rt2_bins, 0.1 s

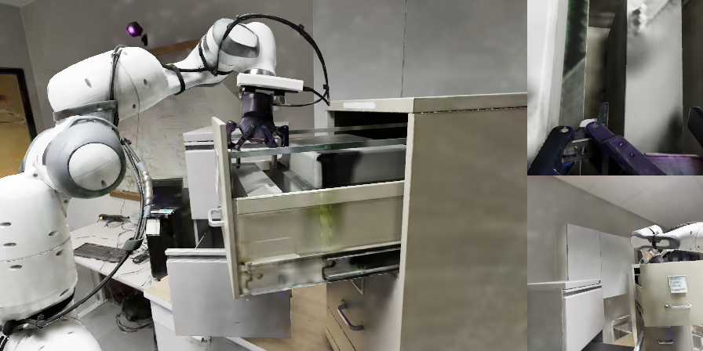R 379 -179 636, -41 -21 -89, -68 71 15, 77. Camera -166 -561 772, 81 54 -23, 55 -84 -5

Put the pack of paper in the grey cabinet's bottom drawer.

0 128 128 122 126 126 128 31
